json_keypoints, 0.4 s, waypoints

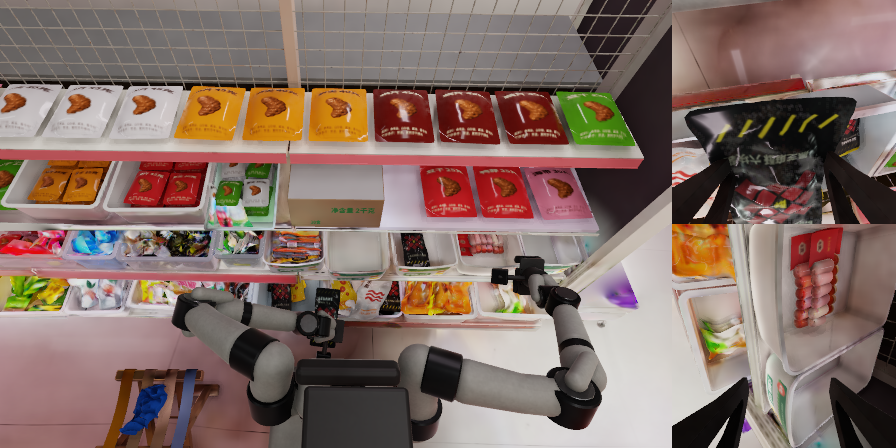R 383 -508 414, 62 0 -79, 79 0 62, 59. L 248 63 226, 27 13 -95, 6 99 15, 62. Camera -156 21 1486, 54 1 -84, 3 -100 1
{"right": {"points": [309.2, -508.1, 508.7, 352.1, -508.1, 389.9, 414.3, -507.9, 438.6]}, "left": {"points": [215.3, 47.6, 340.5, 250.1, 103.2, 232.1, 245.2, 22.6, 219.9]}}

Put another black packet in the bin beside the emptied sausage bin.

{"right": {"points": [309.0, -508.0, 508.7, 351.5, -508.2, 389.5, 414.8, -508.0, 439.2]}, "left": {"points": [230.0, -68.2, 443.8, 281.1, -22.3, 338.5, 274.4, -96.6, 329.7]}}
